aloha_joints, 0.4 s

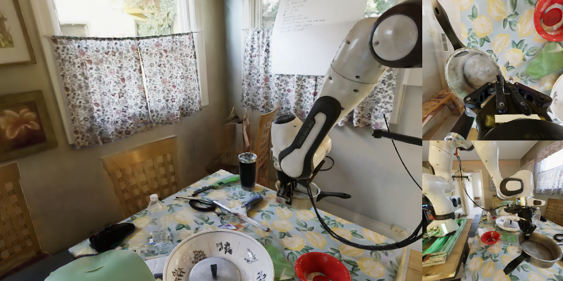R joints -12 24 -11 -129 -19 156 -4, 505 -232 135, 1 -21 -98, -1 98 -21, 8. Camera 160 553 707, 63 -69 -36, -75 -66 -6
[-0.211, 0.410, -0.184, -2.258, -0.323, 2.730, -0.073, 0.09]

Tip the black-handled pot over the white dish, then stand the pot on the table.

[-0.208, 0.384, -0.187, -2.274, -0.327, 2.714, -0.069, 0.00]
